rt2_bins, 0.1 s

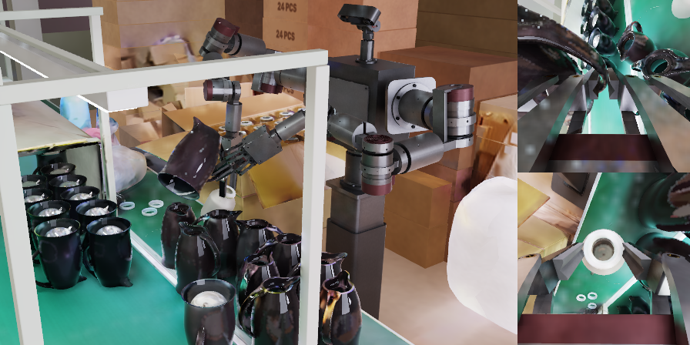R 367 -191 188, 5 -9 -99, 87 50 0, 58. L 518 4 341, 63 -53 -57, -65 5 -76, 11. Camera 1329 1414 936, -53 -78 -34, -83 56 0

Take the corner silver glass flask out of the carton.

0 125 133 119 125 127 128 203 128 130 128 131 123 125 255
